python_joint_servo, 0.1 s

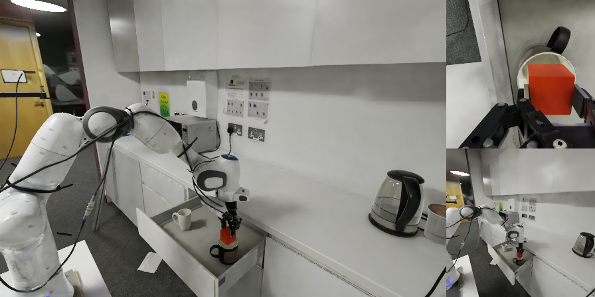R joints -2 33 -18 -105 14 136 -23, 611 -207 -47, 0 0 -100, 7 100 0, 50. Camera 48 -762 578, 66 69 -30, 73 -69 1
arm.servo_j([-0.043, 0.582, -0.307, -1.836, 0.244, 2.373, -0.398])
arm.gripper.move(0.050)

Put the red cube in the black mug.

arm.servo_j([-0.043, 0.588, -0.307, -1.822, 0.241, 2.367, -0.397])
arm.gripper.move(0.009)
